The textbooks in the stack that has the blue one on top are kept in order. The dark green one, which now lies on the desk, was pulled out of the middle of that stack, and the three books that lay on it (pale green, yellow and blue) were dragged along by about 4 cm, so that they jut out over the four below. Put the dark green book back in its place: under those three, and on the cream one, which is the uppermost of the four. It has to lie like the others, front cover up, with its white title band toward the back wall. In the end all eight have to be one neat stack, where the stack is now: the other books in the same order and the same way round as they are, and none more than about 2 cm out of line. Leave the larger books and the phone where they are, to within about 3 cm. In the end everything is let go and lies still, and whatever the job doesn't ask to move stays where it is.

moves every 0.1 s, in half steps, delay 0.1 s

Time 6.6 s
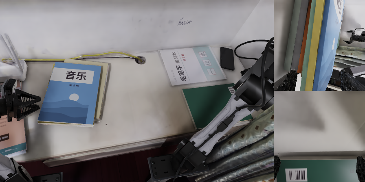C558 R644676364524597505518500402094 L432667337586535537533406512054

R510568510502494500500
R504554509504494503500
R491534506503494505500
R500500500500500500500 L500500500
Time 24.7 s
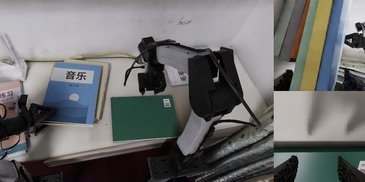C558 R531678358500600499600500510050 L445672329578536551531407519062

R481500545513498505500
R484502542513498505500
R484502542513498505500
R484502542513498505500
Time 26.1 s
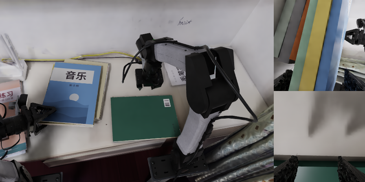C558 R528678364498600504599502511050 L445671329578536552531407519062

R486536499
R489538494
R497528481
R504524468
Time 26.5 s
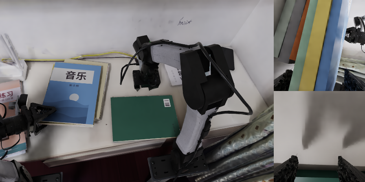C558 R526683365498600505599502513050 L445671329578536552531407519062

R506516458496506499500 L500486500502502498500
R504506458498506500500 L500474500505502495500
R504498458502506500500 L498460500508500489500
R506494456502506502500 L496452499509500485500
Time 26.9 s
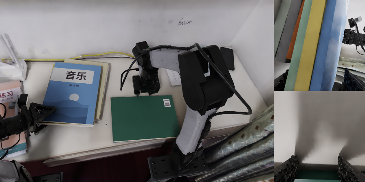C558 R526686361498600503599501514050 L445670329578535552530406517062

R507494463502506500500 L493458503507500487500
R507494461500506500500 L493452503507498483500
R508494459498506500500 L491446506510498479500
R508494457498506500500 L490442508511496476500
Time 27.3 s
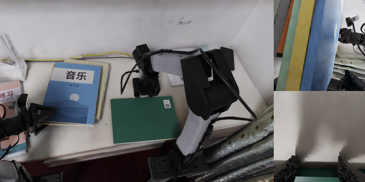C558 R526686358497600505599502514050 L446668327580533551529406515063

R509494461496506499500 L490446510510496478500
R511496461496506499500 L492450511508496477500
R512496459496506499500 L492452511508496477500
R511496453496506497500 L492452511508496477500
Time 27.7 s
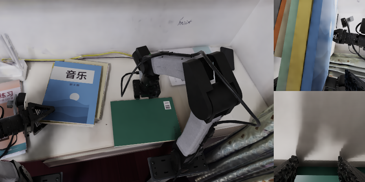C558 R526685356497600506599502513050 L446665327581530551527405512063

R511496453494506497500 L492452513508494477500
R510498459494506497500 L492456513506494479500
R513498466494506497500 L492458513506494479500
R514498468494506497500 L489460514506494481500
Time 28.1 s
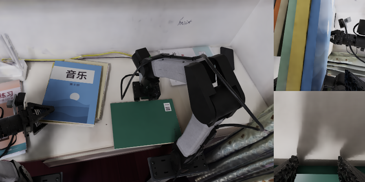C558 R526685354497600506599503514050 L446665327582528551526404510063

R514498468494506497500 L489460514504494480500
R514498468494506497500 L489460514504492480500
R514498470494506497500 L492464513503494482500
R513500474494506497500 L499472508505496485500
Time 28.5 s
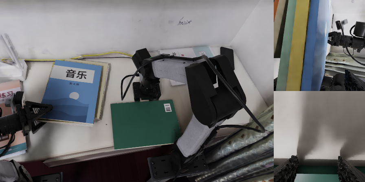C558 R526685353496600506599503513050 L445663327582525552523403510063

R510500479494504497500 L501480506504498489500
R509502483494502497500 L501486504503498493500
R507502487 L499490504
R506502491 L499496504
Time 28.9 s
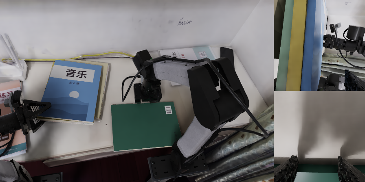C558 R527685351497600506599503511050 L445660328582521553518402511063

R503502493 L499498504
R503502496
hold
hold
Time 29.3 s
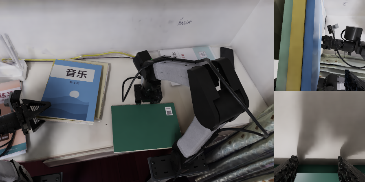C558 R528685350498600504599502511050 L445660328582519553516402510063

hold
hold
hold
hold
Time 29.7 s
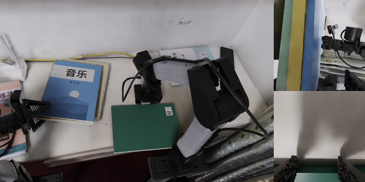C558 R528685350498600504599502511050 L445660328582519554516402510063

hold
hold
hold
hold
